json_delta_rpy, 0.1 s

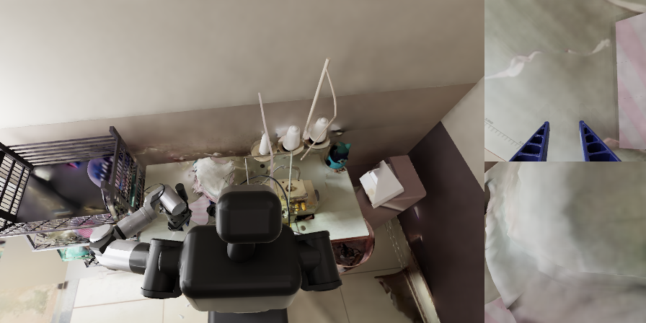R 381 151 19, 77 53 -36, 34 -82 -47, 0. L 235 269 40, -9 2 -100, 76 -65 -8, 28. Camera -144 -13 1303, 50 -1 -87, -4 -100 -2

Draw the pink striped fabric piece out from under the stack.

{"left": {"position": {"x": 10.2, "y": -13.3, "z": -0.7}, "rotation": {"roll": -1.6, "pitch": -0.5, "yaw": 2.2}, "grip": 0.34}}
